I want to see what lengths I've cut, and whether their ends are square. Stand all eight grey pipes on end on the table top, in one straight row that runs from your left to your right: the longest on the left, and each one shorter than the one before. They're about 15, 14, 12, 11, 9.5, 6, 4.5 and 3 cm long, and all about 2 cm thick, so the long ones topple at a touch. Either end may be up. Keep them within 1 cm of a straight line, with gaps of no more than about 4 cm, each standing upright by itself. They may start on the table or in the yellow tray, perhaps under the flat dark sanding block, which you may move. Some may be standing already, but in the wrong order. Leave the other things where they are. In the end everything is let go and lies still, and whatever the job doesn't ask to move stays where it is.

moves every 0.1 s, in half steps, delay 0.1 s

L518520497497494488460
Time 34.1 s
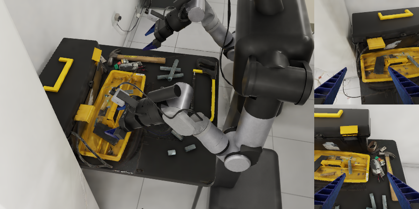C552 R488707505422562507508500600104e591699490 L462703392421556526532501595103e566699362

L534540494494490479460
L542544500492494473460e481494476
L543546498491494469469e468488461
L542546494491496467482
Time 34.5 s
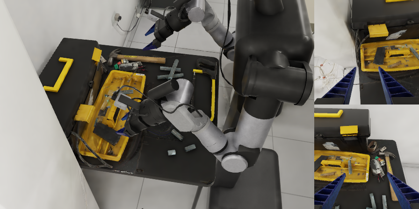C552 R488707505422562507508500600104e591699490 L470711391431570518526500597050e564699360

L544548495493496467494
L545546497493494467500e466488483
L546548499493494467500e451474445
L545546497491494467500
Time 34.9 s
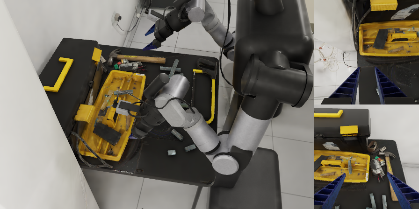C552 R488707505422562507508500600104e591699490 L480721390450586512521499598039e556696356

L549546496490492465500
L546544495491492467500e435440440
L547544497491490467500
L546544501493488467500
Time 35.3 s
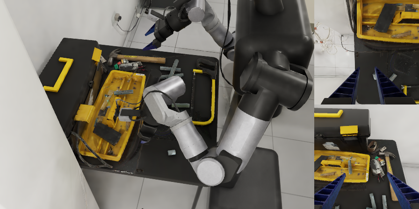C552 R488707505422562507508500600104e591699490 L490731390473596504514499599039e544685341

L547546503495488468500
L546546501497486468500
L549546505498486465500e479492508
L546546508498488465500e481492512
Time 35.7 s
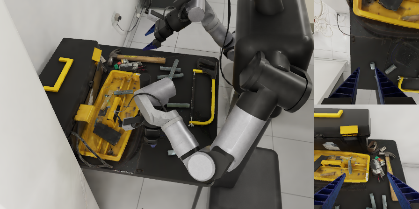C552 R488707505422562507508500600104e591699490 L501740391498600501504499600039e538683342

L541548505497488468500
L542550509499486467500
L543550511503488466500
L524530505500494479500e480484502
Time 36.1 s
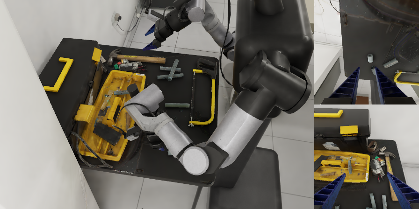C552 R488707505422562507508500600104e591699490 L510750393522597502495500600039e536683346

L518526505499494484500e474478497
L517530501501494481500
L521532500500494479500
L515520502501496487500
